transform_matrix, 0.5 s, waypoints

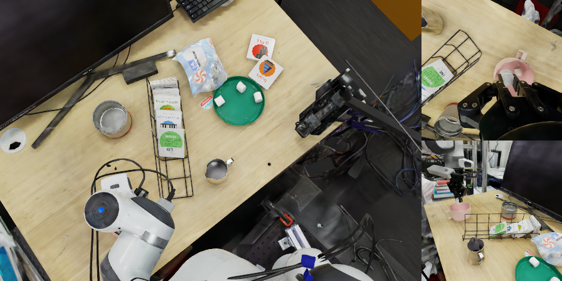R 475 187 166, 0 1 -100, -25 97 1, 25. Camera 327 44 1170, 14 -15 -98, -71 -71 1
matrix: -0.967 -0.254 -0.004 0.475 -0.254 0.967 0.010 0.187 0.001 0.011 -1.000 0.166; gripper: 0.025

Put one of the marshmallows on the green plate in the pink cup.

matrix: -0.966 -0.260 -0.002 0.485 -0.260 0.966 -0.004 0.233 0.003 -0.004 -1.000 0.105; gripper: 0.024
